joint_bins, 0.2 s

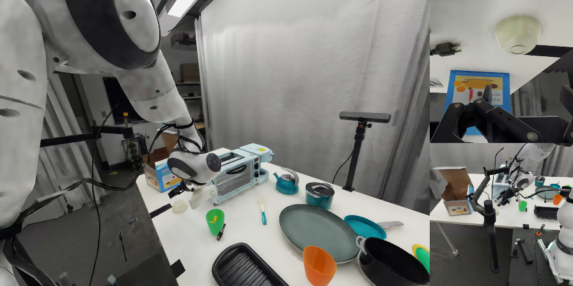R joints 28 21 12 -132 89 141 -143, 450 -352 115, 75 18 -64, -23 97 0, 88. Camera -188 -173 538, 80 -52 -29, -57 -82 -9

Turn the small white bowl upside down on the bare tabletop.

128 128 128 128 128 128 128 255
